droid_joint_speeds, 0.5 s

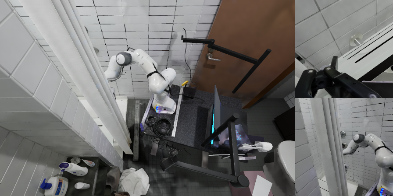R joints -24 66 36 -112 70 156 37, 512 264 -124, 8 82 -56, 93 -27 -25, 85. Camera -79 699 1120, 16 -55 -82, -96 -27 0

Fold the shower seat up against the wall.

[0.03, 0.22, -0.23, 0.42, -0.46, -0.86, 0.44, 0.00]
